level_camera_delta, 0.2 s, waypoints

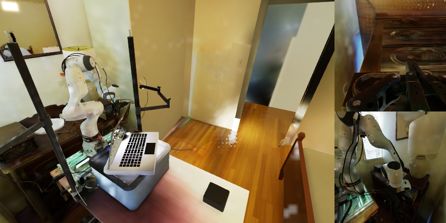R -551 814 1438, -18 98 11, -55 -1 -84, 0. Camera 856, 0 47 88, 100 0 0

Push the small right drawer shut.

R468503527501500499499
